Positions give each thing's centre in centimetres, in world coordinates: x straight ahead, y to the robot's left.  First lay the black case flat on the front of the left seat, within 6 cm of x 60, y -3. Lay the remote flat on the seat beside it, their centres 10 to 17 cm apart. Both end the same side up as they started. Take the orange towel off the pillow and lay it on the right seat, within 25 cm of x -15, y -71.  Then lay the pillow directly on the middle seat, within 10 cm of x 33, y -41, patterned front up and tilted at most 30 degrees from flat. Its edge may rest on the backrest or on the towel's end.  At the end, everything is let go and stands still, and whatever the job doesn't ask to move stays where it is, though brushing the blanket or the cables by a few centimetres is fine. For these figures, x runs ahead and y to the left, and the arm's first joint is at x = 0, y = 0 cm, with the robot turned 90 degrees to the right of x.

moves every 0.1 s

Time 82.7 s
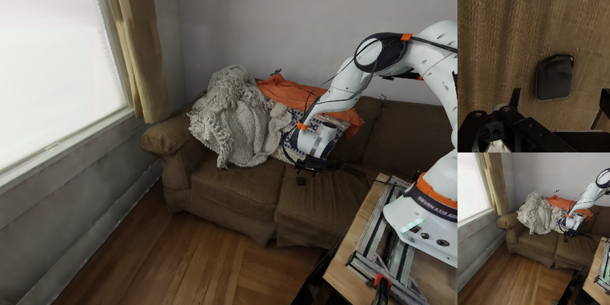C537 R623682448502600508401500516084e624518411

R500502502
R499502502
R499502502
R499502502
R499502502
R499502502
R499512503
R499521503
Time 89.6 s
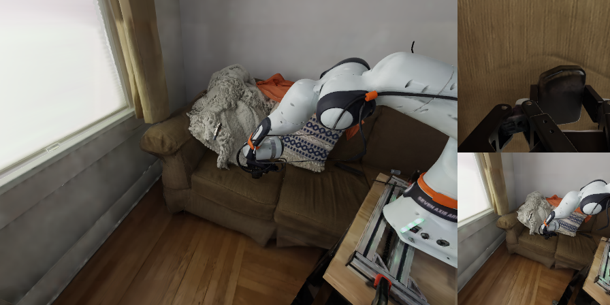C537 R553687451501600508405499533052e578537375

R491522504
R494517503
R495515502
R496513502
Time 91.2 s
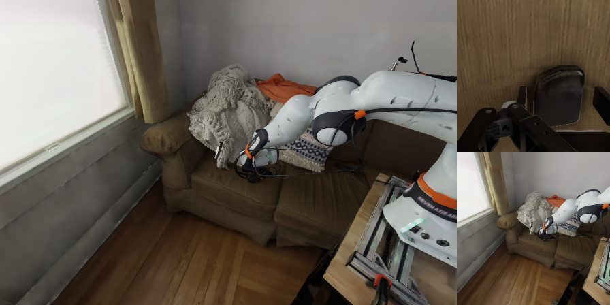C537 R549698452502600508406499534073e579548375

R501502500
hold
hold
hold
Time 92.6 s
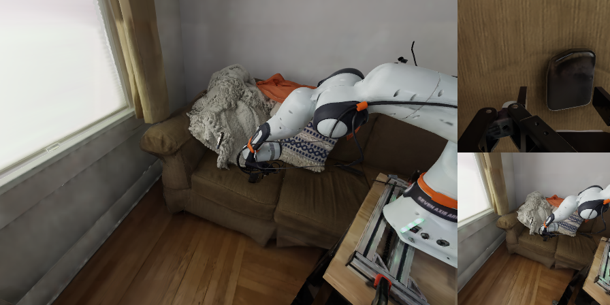C537 R555693453503600505407501537072e580543378

R533471476491503503500
R534475472492503502500
R536479469492503501500
R541481468492503501500
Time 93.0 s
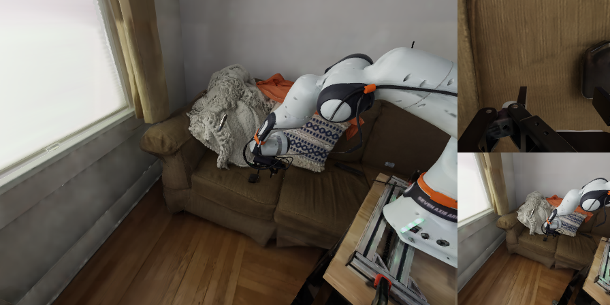C537 R566688450504600498409505541072e582534381

R534483472493502501500
R535484473494503502500
R536484473494503501500
R541484471493504501500
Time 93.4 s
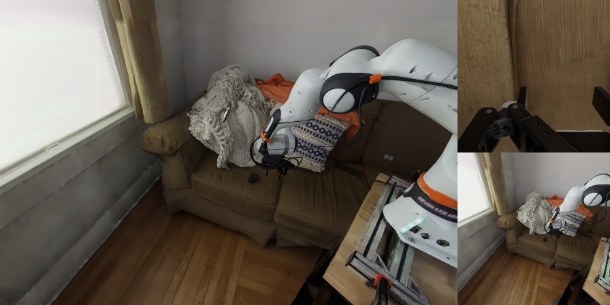C537 R578687445506600492410509543072e583529382

R533485475494503501500
R534486475495503501500
R535486475495503501500
R539487473494504501500
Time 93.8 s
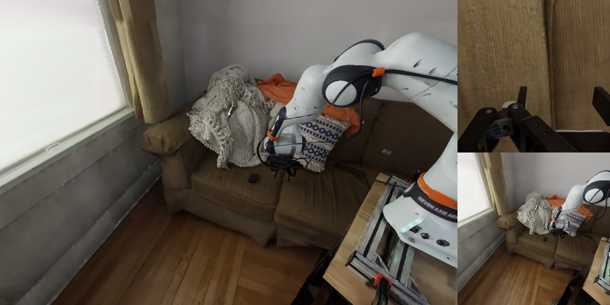C537 R590686440509599487412514546072e585525384

R532488476495503502500
R533488477495503501500
R535488477495503501500
R539488475495504501500e515479511
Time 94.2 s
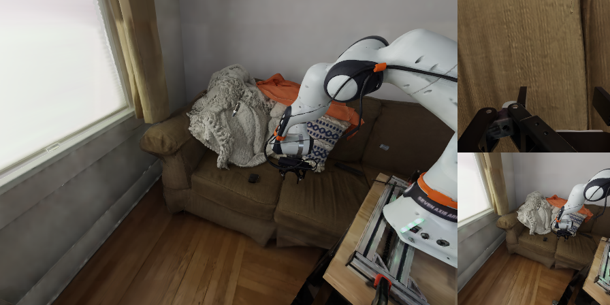C537 R600685436510598483414518548072e587524386

R532488478496503501500
R533489479496503501500
R534489478496503501500
R538490476496504500500
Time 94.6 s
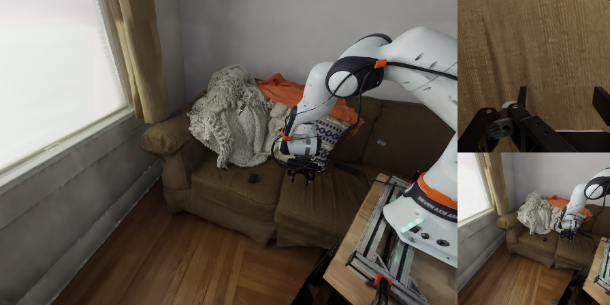C537 R613685432513597478417522551072e590522390

R531490479496503500500
R533490479496503500500
R532490480497503500500
R532491481497503500500
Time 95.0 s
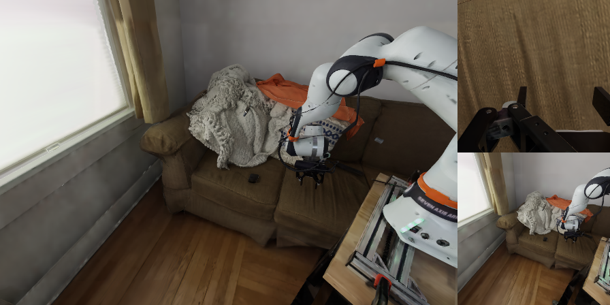C537 R622685428514595474419527553072e592522392

R530491482497502501500
R521491486
R517492488498501502500
R513492489499501501500
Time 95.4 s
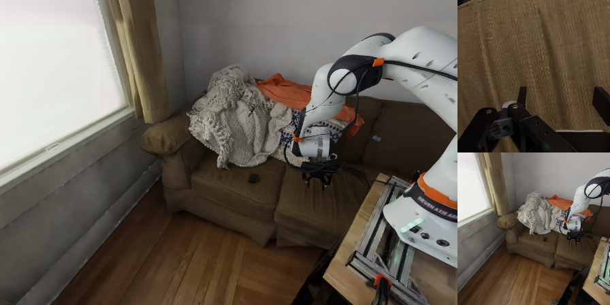C537 R631685424515594471421530554072e595522394

R512492489
R511493490499501501500e506491503
R510494491
R510494492
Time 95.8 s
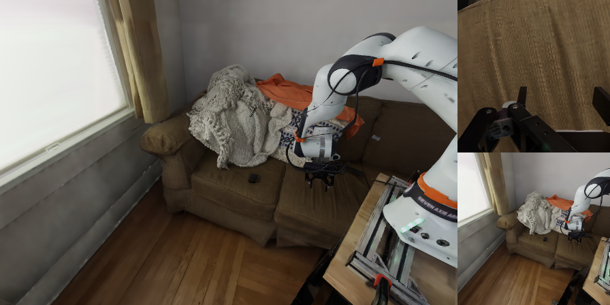C537 R635685423516594469422531555072e596522395

R510494492
R509494492499500501500
R506494493
R503494494
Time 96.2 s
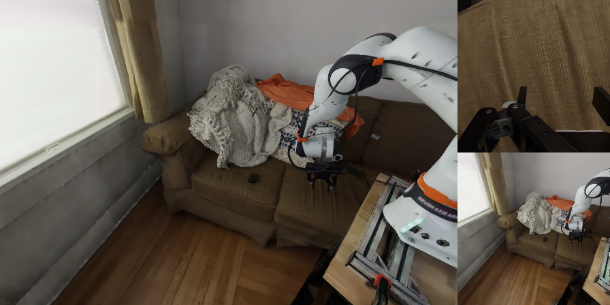C537 R637684422516594469423532555072e597522396

R502494494
R502494494
R501494495
R500494497
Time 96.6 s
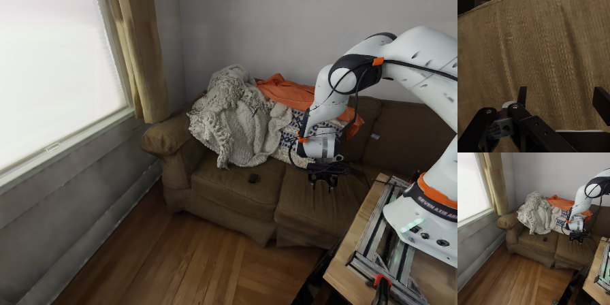C537 R638684420516593468422532554072e597521396

R498495499
R498496501
R498498501
R499500501
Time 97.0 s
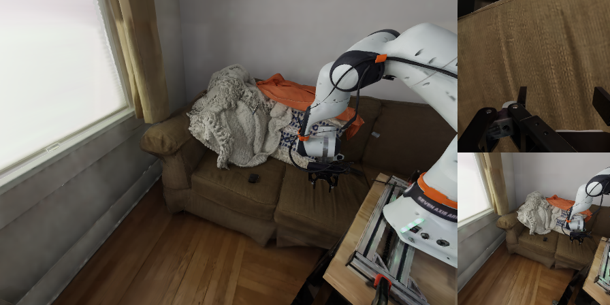C537 R637683420515593468422531554072e597520396

R501502501
R501503501
R501503501
R501503501
R501503501
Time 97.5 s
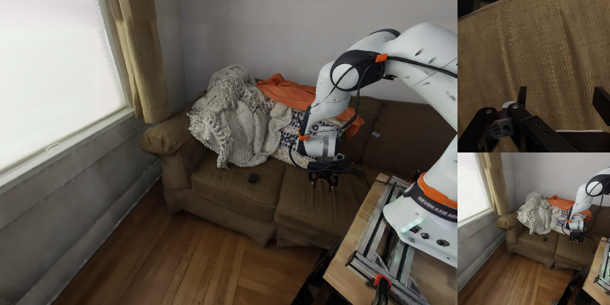C537 R637682420515594468422531555072e597519396

R501503501
R501503500
R500503500
R500503500
R500502500
R501502501
R505503506501504500500e503504504
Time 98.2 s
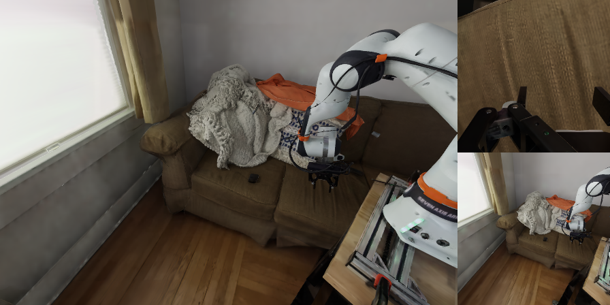C537 R638683420515594468422531555072e598520396

R517506521503516501500e513510514
R537511543505532502500e529520528
R563515567507549504500e549531542
R589518587509564507500e570542552
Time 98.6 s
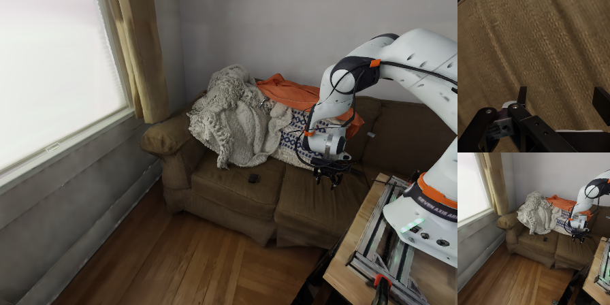C537 R649685431505596472444525579072e605524402

R570515570507549507500e559535541
R583515576509553510500e570541538
R594512581511557512500e578547532
R613507590514562515500e589554525
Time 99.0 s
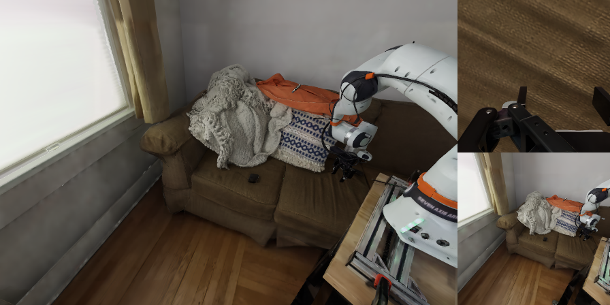C537 R678687453483598489496510599072e627533414

R586506567510544512500e568544516
R592502560511540514500e575545509
R589498554512538516500e573545501
R587494551512536516500e570546494
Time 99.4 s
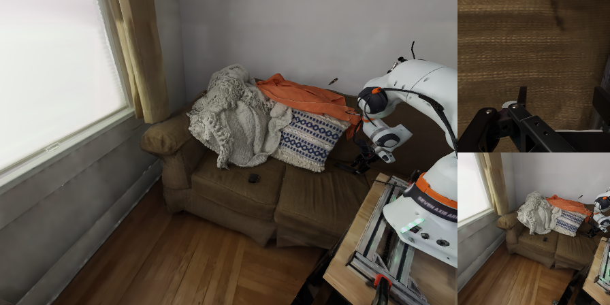C537 R711685470471594516541497591072e651544418

R576493540511528516500e564542490
R551496528507518513500e547533490
R521500519502509509500e526523493
R499503514499503506500
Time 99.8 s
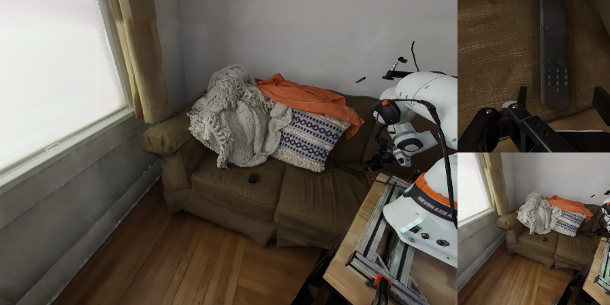C537 R731683476466588533559493580072e667552416

R487503513497501504500
R484501511497500503500
R487500507497500502500
R490499505497500502500
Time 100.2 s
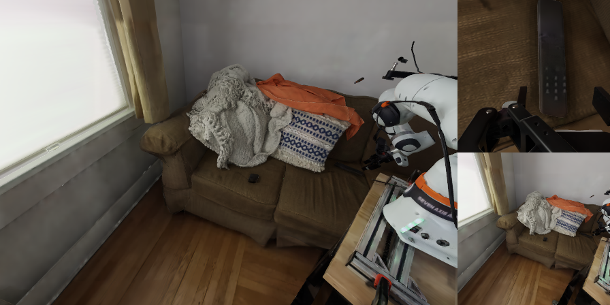C537 R729684478465588532560494580072e667553416

R493499503497500502500
R496499501
hold
hold
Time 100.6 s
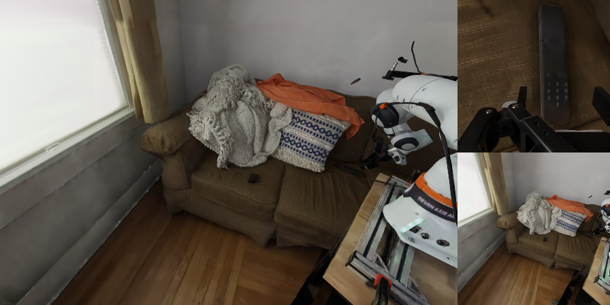C537 R727684479464588530560497580072e665554416

hold
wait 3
R496507503
R493516506
R490523509500499500500
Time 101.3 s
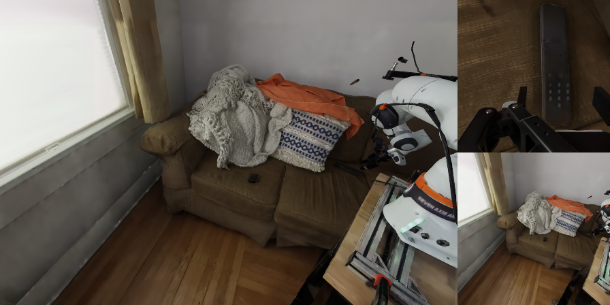C537 R726685479463588529559498581072e666555415

R490526509e515510495
R492525510e518507494
R497519509
R501512510
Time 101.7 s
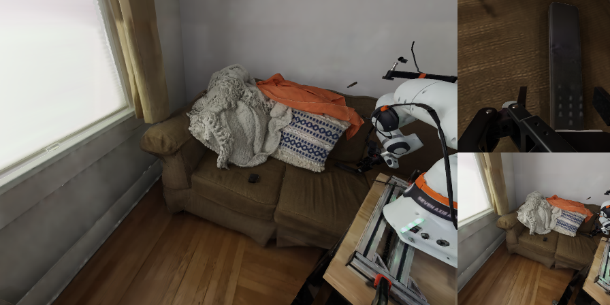C537 R722692481463588528558499581072e668558414

R503509509
R502509508e515500496
R500511506e515500496
R499511507
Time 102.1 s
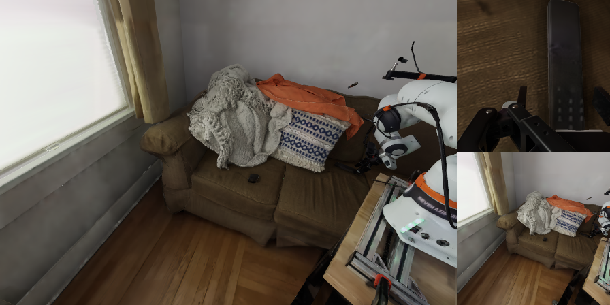C537 R722695482463588528558499581072e671559413

R499507508
R501504507
R502502506501500498460e510497498
R503502504501500498460e510497498
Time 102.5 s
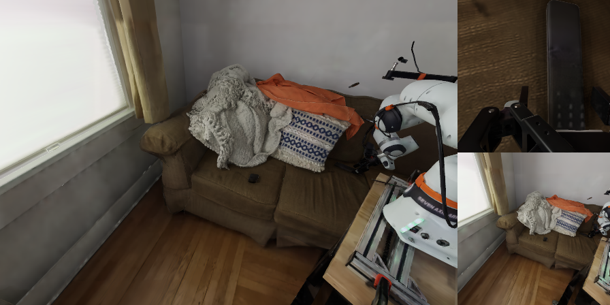C537 R721697483463588529558498581064e673560413

R503501504501500499460
R503498504501500499460
R502497503501500499460
R500498502501500499460
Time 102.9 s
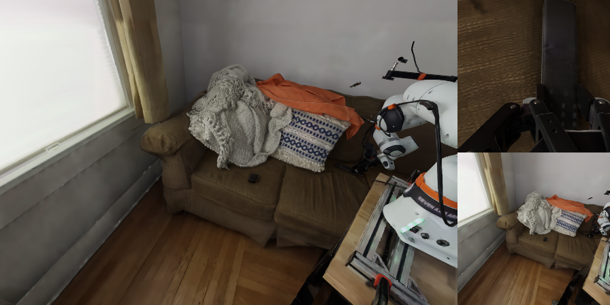C537 R722697483463588529558498581040e674560412

R499498501501500499461
R499498501501500499461
R499498501501500500461
hold
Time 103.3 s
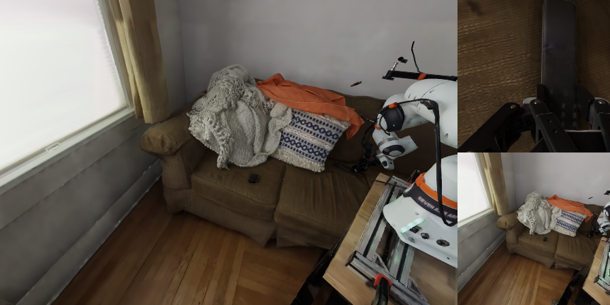C537 R721697484464588530559497581040e675560412

R500498498
R501498497
R501498498
R500499498
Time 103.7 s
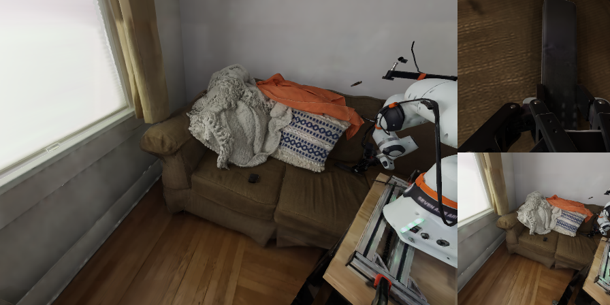C537 R722697484464588530558497581040e675559412

hold
hold
hold
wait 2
R498491492503499497490
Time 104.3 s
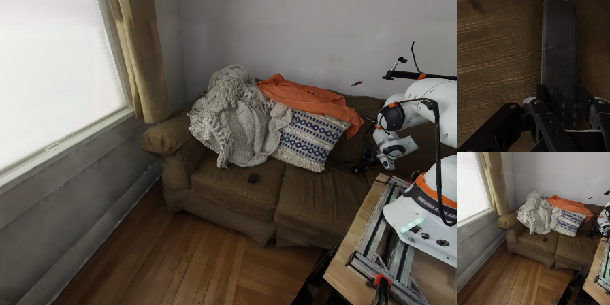C537 R722697483464588530558496581039e674558412

R497483484506497495490
R488479474507495493490
R478478468506495492490
R470479464505494492490
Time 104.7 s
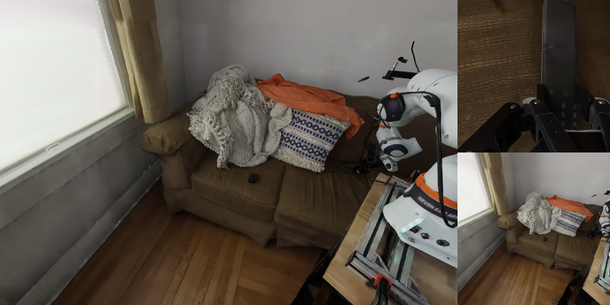C537 R719693478465587534553488584039e671550415

R464482462503493493490e472450510
R462485462502493494490e474455507
R463486464501493494490
R477488474501495495490
